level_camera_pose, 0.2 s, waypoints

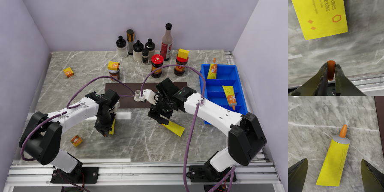R 76 846 427, -44 88 19, 28 -6 96, 68. L -178 906 359, 3 100 2, 97 -3 -23, 11. Camera 957, 0 85 53, 100 0 0
R519712357456588519528494596068 L456726340503600502597497477011

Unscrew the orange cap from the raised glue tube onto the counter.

R527712356457587524550500587069 L456733339501600501597499474000
